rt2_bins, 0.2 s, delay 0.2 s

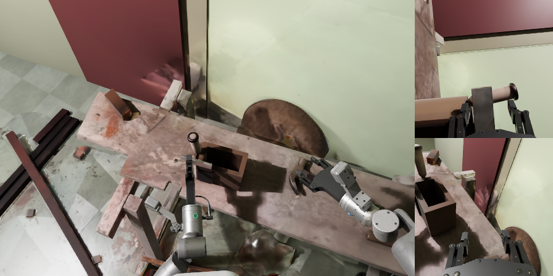R 445 -304 223, 78 53 -33, 60 -77 20, 50. L 496 39 165, 100 2 2, -2 0 100, 61. Camera 48 10 1171, 47 -3 -88, -4 -100 1

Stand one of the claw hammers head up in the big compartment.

0 121 117 125 123 132 129 78 128 128 128 128 128 128 38
